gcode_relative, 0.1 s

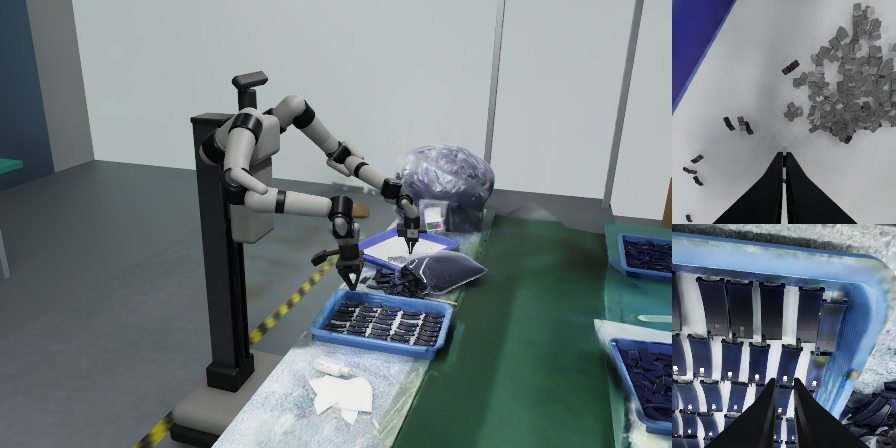R 435 -261 88, 11 2 -99, -15 99 0, 11. L 500 195 28, 0 0 -100, -97 -26 0, 2. Camera 906 -1720 836, -32 88 -34, 94 34 0

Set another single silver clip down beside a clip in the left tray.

T1 G91 G1 X-1.7 Y17.4 Z1.0 A0.0 B0.6 C0.8 S12.0
T2 G91 G1 X-4.7 Y-2.9 Z3.7 A0.1 B-0.3 C-5.6 S1.0
